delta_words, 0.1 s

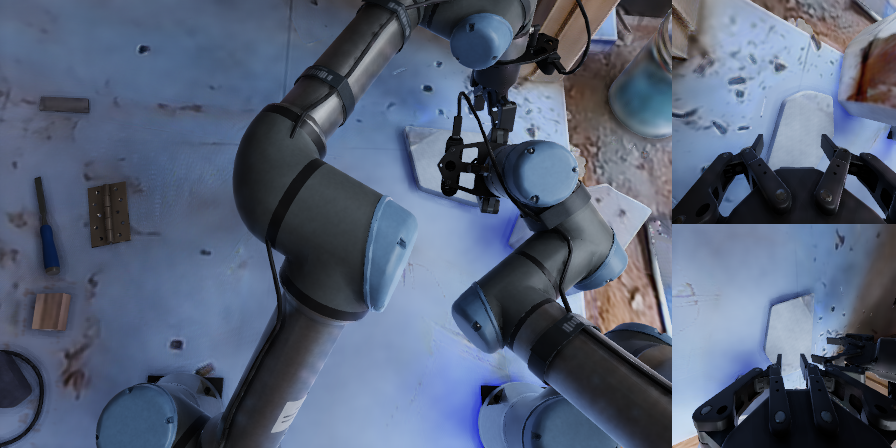R 244 830 343, 5 92 39, 10 -39 91, 30. L 281 906 468, 7 93 -35, 19 -36 -91, 87. Camera 973, -1 96 29, 100 1 0

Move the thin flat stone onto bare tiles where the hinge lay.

R left 17 down 55 near 1 tipaway 0 open 1 L right 0 tipaway 0 open 1
